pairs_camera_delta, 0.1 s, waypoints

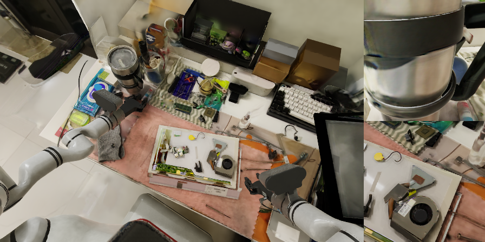R 237 192 649, -15 -7 99, 95 -28 12, 35. L -171 -94 838, 46 -49 74, 85 49 -20, 27. Camera 752, 0 -38 -92

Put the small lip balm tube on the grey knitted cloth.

R: position x=-1 y=+0 z=+0 rotation rx=-0.2 ry=+0.0 rz=+0.1 grip=+1 | L: position x=+5 y=-3 z=+5 rotation rx=-0.1 ry=+0.2 rz=+0.0 grip=-22
